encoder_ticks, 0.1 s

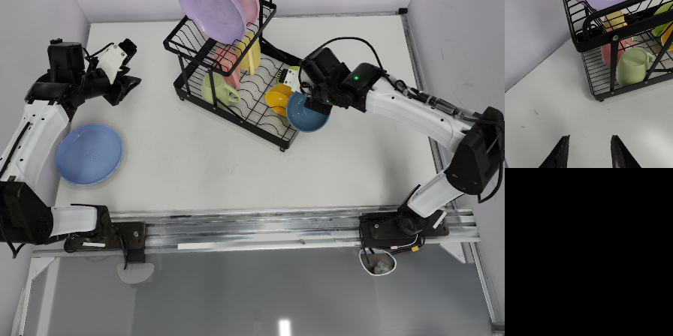R joints 45 88 75 -43 20 -30, 317 -162 209, 60 12 -79, -76 37 -53, 8. L joints -6 72 60 -29 24 34, 352 298 250, 64 -47 -61, -70 -68 -21, 39. Camera -240 3 1009, 40 0 -92, -4 -100 -2
2561,3052,2896,1558,2277,1704,8,1984,2862,2725,1713,2320,2438,39

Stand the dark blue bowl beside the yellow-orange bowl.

2627,3086,2931,1574,2421,1708,0,1938,2798,2678,1623,2190,2439,40
